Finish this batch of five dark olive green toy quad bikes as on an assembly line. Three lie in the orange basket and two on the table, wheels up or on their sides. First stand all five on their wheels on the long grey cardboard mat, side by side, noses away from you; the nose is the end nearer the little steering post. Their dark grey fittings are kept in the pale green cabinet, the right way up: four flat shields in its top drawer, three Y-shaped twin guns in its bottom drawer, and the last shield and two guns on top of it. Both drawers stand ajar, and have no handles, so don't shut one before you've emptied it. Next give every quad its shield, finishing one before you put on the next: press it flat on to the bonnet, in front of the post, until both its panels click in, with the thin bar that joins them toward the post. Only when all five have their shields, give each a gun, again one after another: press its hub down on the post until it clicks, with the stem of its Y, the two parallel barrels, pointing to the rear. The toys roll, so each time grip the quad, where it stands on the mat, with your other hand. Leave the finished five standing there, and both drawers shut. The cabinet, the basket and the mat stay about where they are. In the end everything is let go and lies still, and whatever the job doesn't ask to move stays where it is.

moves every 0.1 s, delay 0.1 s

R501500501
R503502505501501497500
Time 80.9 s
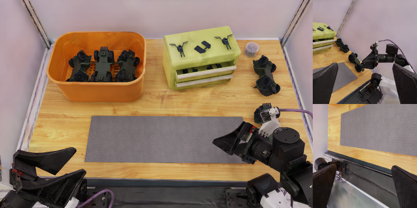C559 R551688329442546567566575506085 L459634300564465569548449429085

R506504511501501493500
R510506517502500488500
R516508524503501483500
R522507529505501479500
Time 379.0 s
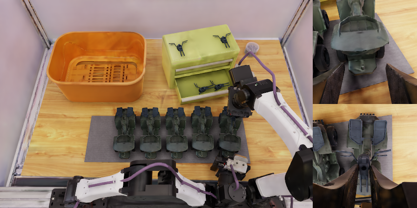C559 R571710367507591541599500483017 L568733337529507595596503471064

R502500502
hold
hold
hold
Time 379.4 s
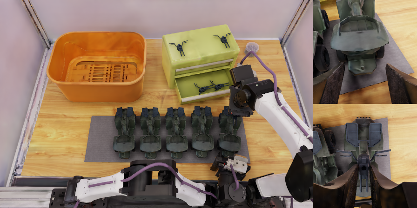C559 R572710367509590542598499482017 L568733337529507595596503471064

hold
L497500502
L496500504
L496500504
L496500504
L497499503
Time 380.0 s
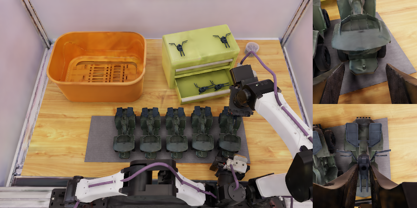C559 R572710367509590542598499482017 L567733338529508596596504471064

L498498502
L499497501
L501495501
L501494500
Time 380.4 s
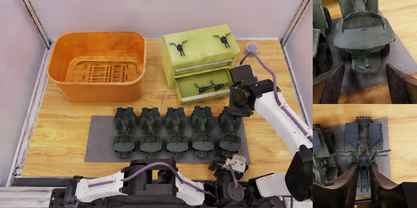C559 R572710367509591541598498482017 L566734338529508595596505471064

L501494500
L501495500500500499465
L500495500500500499465
L500495500500500499474
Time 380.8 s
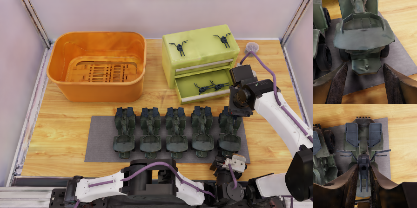C559 R571710368509591541598498482017 L567734338529508595596504471043

L500495500500499499487
L500496500500499499487
L500496500500499499487
L500496500
L500496500
L500496500
L500496500
L500496500
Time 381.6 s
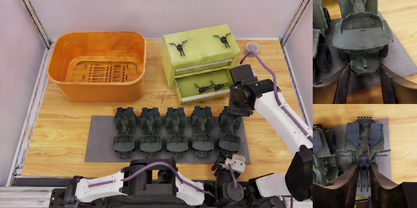C559 R571710368508591541598499482017 L566734338529508595596504471043

L500496500
L500496500
L501497500
L501497500
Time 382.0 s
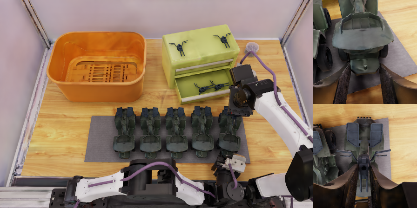C559 R571710368508591541598499482017 L566734338529508595596504471043

L501497500
L501497500
L502497500
L502497499
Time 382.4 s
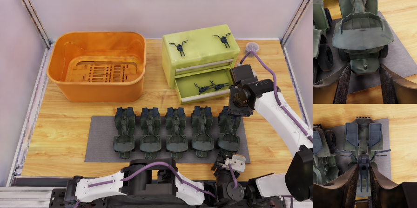C559 R571710368508591541598499483017 L566734338528508596596504472043

L502497499
L502497500
R500502502 L502498500
R499505503500501499490 L502498500
R499504503
R499503503
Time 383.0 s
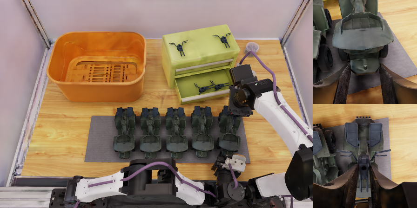C559 R571711368509591540598498483017 L566733338528508596596503472043

R500501503
R501500503
R501500503
R500500503
R501500503
R501500503
R501503502
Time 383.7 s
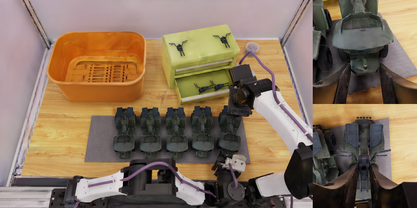C559 R571711368509591541598499482017 L566733338528508596596503472043

R500506502
R500509501
R500512499
R501512497
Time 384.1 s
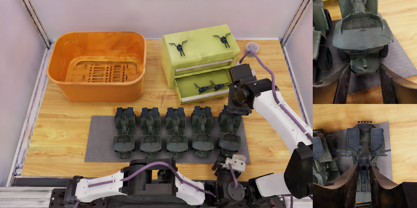C559 R571711370509590543598499481017 L567733338528507596596503472043

R501511495
R500509496
R500508496
R500508496
R500508496
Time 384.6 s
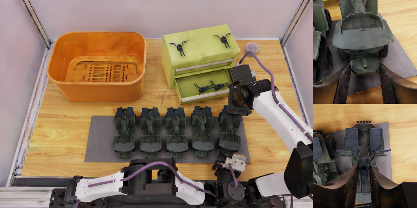C559 R571712370510590542598498481017 L566733339528507596596503472043

R499507497
R499504498
R499502498
R499501498
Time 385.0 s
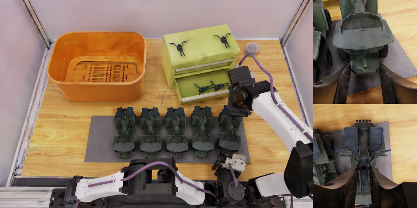C559 R571714369510590542598498481017 L567733339528507596596503472043

R499501498
R499501498
R500501498
R500501498
R500501498
R500501498
R500501498
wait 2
R499504498
R499507498
R500508498
R499510498
R499511498
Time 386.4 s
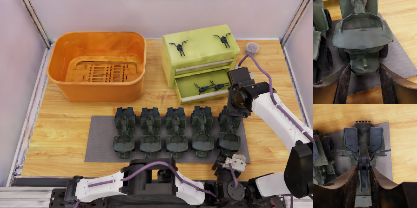C559 R572715369510590543598498481016 L566733339528508596596503472043

R499510498
R499509498
R499509498
R499509498
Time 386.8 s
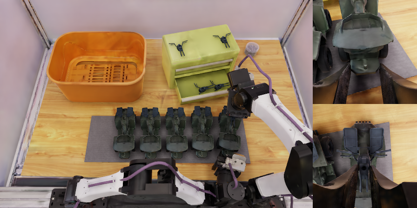C559 R572716369510590543598498481016 L566733338528508596596503472043

R499509498
R499509498
R499509498
R499509498
R499509498
R499509498
R499509498
R499509498
R499509498
R499509498
R499506498
R500503498
R500501499
R500498499
R500495499
R500493499
R500493499
R500493499
R500493499
R500493499
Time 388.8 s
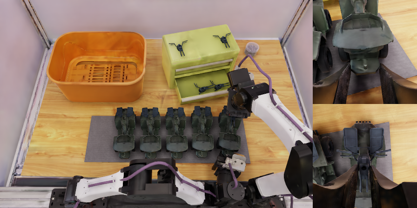C559 R572715369510590542598498481016 L567733338528507596596502472043

R500494499
R501496499 L499502499
R501497500 L499503499
R501497501 L498503500500501503490
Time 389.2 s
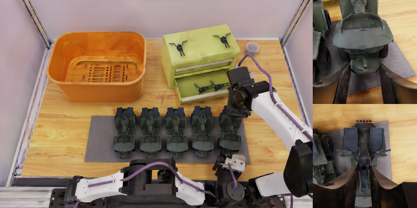C559 R572715369511591541598497481016 L567732338528507596596501472043

R500497501 L498503501500500503490
R499498501 L498504501500500503490
R499499501 L498504501500500503490
L498504501
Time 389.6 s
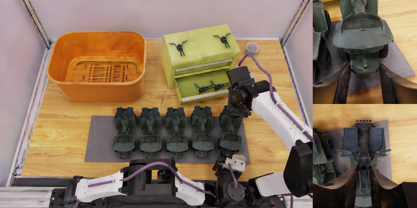C559 R572714369511591541598497481016 L567732338528507596596501472043

L498504501
R499499502 L499504501
L499504501
L499503501
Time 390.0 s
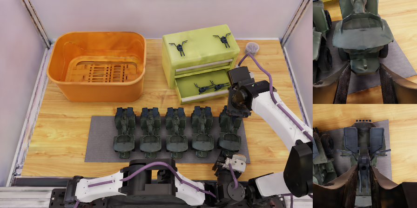C559 R571714369510591541598497481016 L567732338528507596596502472043

R500499502 L499503501
R501499502 L499503501
R501503502 L499503501
R500507502 L499502501
R500507502 L499502501
R500507501 L499502501
R501507501 L500502500
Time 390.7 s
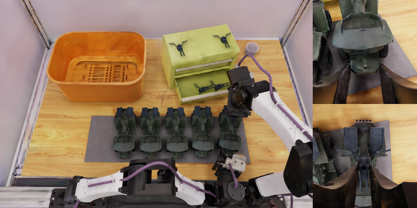C559 R571714369510591541598498482016 L566733338527507596596503472043

R501507500 L500502499
R501507500500501500537 L500502499
R501507500500501499537 L500502499
R501506500500501499533
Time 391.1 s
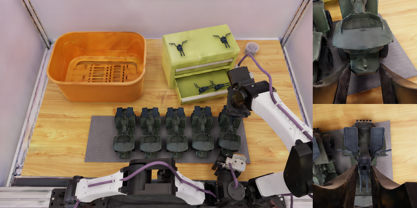C559 R571715369509591541598499482050 L567733338529508595596504471043

R502504500
R503503500
R502501501
R502501501
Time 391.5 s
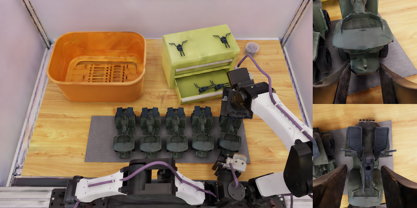C559 R571716369509591541598499482052 L567733338529508595596504471043

R502487500
R503475500
R502463500
R501454501
R500460501499496499500 L498501500501499500524
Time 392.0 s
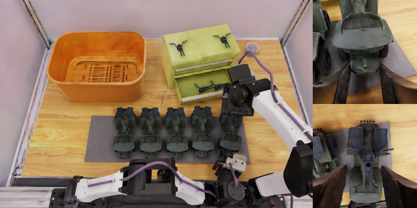C559 R570708371509590543598499482052 L567733338529508595596503471043

R500469499497492498500 L498501500501500500524
R498484502495485497500 L498502500500500501520
R494493506494478497500 L498505499500500503500
R491499510494473498483 L495501495500501504500
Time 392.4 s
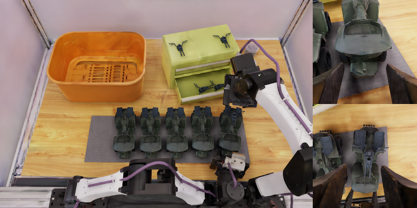C559 R570701373507590544599497490052 L567732338528506596596500472065

R489500512495470499483 L493495491499501504500
R488497514497468500487 L491495489496504503500
R487495516498467500500 L493490488493507501500
R486494518499466501500 L496488485487510498500
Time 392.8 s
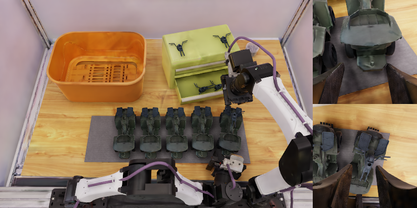C559 R568703376498592539599496516036 L562735338527510596596507472065

R486495519500466501500 L500489484482513497500
R486495518500466502500 L496492479478512498500
R486495518500466502500 L490495475475511500500
R485495518500466502500 L480493472474504503500
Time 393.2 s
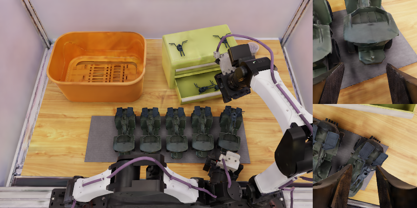C559 R566703381488592536590495543036 L561732334536523590593500463065

R485495517499466502500 L472489470474498505500
R485497514498466501500 L464487478480490506500
R485498512498466501500 L460483487485485506500
R486499510498467501500 L457489505494482506500
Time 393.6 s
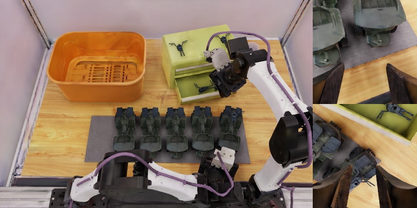C559 R562704387479593531575495566036 L554730328530541586595498468065

R486499509498468501500 L455495521500481506500
R488498506498474502500 L462495525504484504500
R488498507498473502500 L475491521505488501500
R487499507497472501500 L484489515505492500500
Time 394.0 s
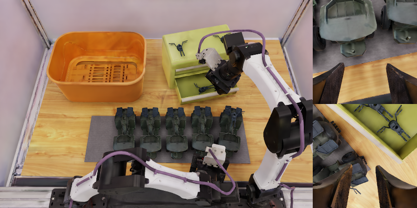C559 R560705391473593525556494583036 L544731332516544588598503481065

R485501511498469501500 L490489508504495500500
R484504511497468500500 L493490505503497500500
R483506510497467499500 L494490504503497500500
R483506510497466499500 L495490504503498499500
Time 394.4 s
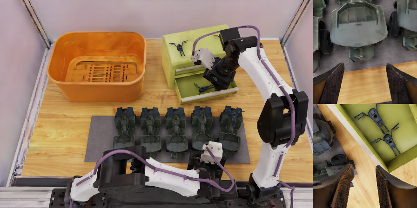C559 R558707397471594518533493594036 L543731333514543589598503483065

R482507511498466499500 L496490504503498499500
R479508510498466498500 L498491503
R477511509499467497500 L498492502
R477511508499469497500 L500493501
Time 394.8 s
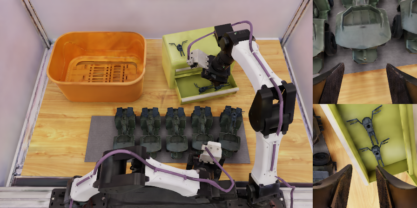C559 R556710404471595512510491599036 L542730333513541590599504484065

R481509504498474497500 L500495501
R486508501498480498500 L501498500
R490508499498485498500
R492508496498488498500 L500502500
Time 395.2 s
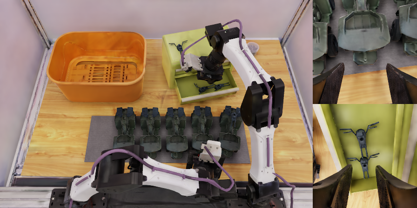C559 R552713408472596507488489599036 L542728334513540591599503485065

R492508496498490499500 L500502500
R491509497498491499500 L500502500
R491509498498491499500 L500502500
R490511499498492499500 L500502500
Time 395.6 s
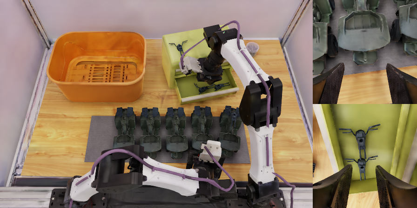C559 R552716409474597506481489598036 L542728334513540591599503485065

R490510499498492500500 L500502500
R491506499499494501500 L500502500
R492502498499495501500 L500502500
R492501497499496501500 L500502500
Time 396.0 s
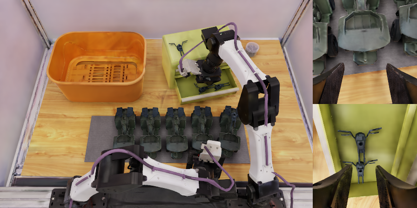C559 R551718409475597505477490597036 L542728334513540591599503485065

R493501496498496501500 L500502500
R493501495498496501500 L500502499
R493501495498497501500 L500502499
R494500495498498501500
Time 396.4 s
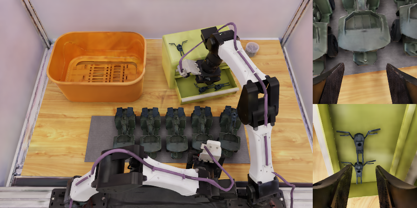C559 R550718409475597504475489596036 L542728334513540591599502485065

R496500496
R498499497
R499499498
R499499499
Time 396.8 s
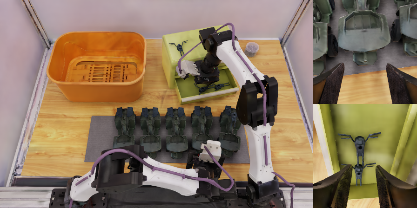C559 R549718409475597503474490596036 L542728334513540591599502485065

hold
hold
hold
hold
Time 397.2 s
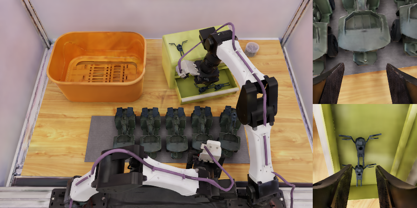C559 R549718409474597503474490596036 L542728334513540591599502485065

hold
R500506504501500501500 L501504502505497500500
R499511507503500501500 L501507504510493500500
R500518506 L502510507512492499500
R500524504 L502512511513492500500
R502525499500500500500 L499511513511494500500
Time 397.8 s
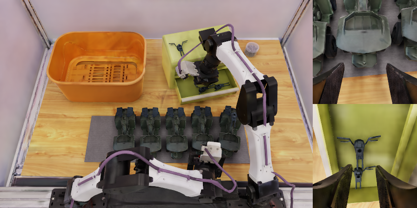C559 R549722409474597502474491596036 L542732336508535593600503491065

R503522497500500500500 L501506515508496499500
R503515498 L504501513506497498500
R502508500 L504500510505498498500
R501500503 L501501508505499501500
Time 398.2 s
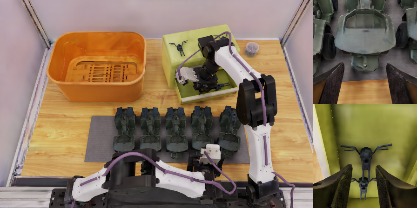C559 R549728407475597500474493596036 L543733337506531595600500493065

R500497506504500501500 L500502505504499502500
R500497507504500501500 L499503504504499503500
R500501506504500501500 L498504504503499504500
R500505505504500501500 L498503503503499503500
